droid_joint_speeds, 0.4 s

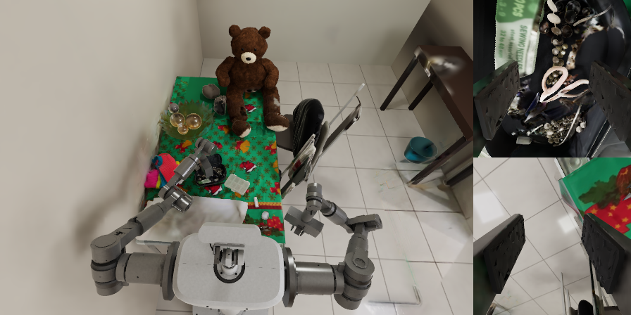R joints 152 -61 -128 -123 86 133 -69, 277 -319 147, 1 0 -100, 50 87 0, 44. L joints -141 -108 117 -42 -10 94 -152, 641 198 47, 0 0 -100, 86 51 0, 55. Camera -150 -16 1395, 57 2 -82, 5 -100 2

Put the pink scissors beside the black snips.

[0.00, 0.00, 0.00, 0.00, 0.00, 0.00, 0.00, 0.53, 0.01, 0.00, 0.00, 0.01, 0.00, -0.02, 0.00, 0.53]
